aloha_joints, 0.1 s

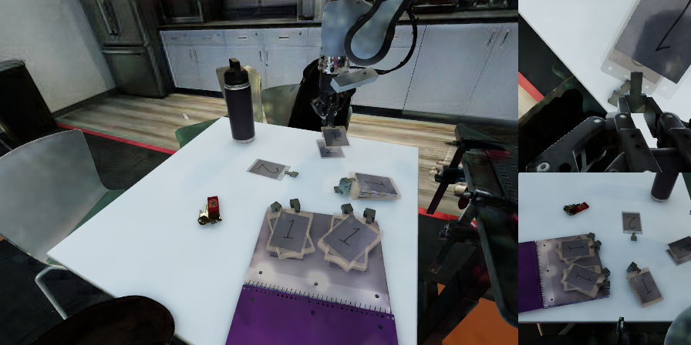R joints -38 42 12 -114 -30 157 37, 541 -246 75, 1 -6 -100, 65 76 -4, 20. Camera 403 541 467, 37 -70 -61, -91 -42 -7
[-0.668, 0.737, 0.216, -1.996, -0.526, 2.741, 0.654, 0.23]

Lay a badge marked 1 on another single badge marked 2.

[-0.691, 0.874, 0.214, -1.872, -0.525, 2.754, 0.586, 0.00]
